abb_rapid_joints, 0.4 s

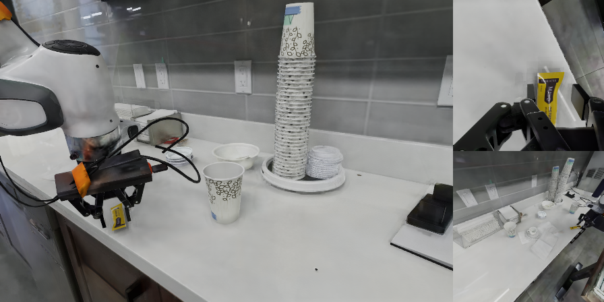R joints -7 -11 -10 -162 25 154 -100, 365 -91 25, 11 19 -98, -88 48 0, 44. Camera 134 -579 341, 74 58 -34, 60 -80 -5
MoveAbsJ [-7.0,-11.1,-10.3,-161.9,24.6,154.1,-99.8], vmax, fine, tool0;
g_MoveTo 44.3;

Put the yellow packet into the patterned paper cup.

MoveAbsJ [-5.9,-7.4,-10.8,-160.9,27.2,156.0,-102.0], vmax, fine, tool0;
g_MoveTo 44.7;
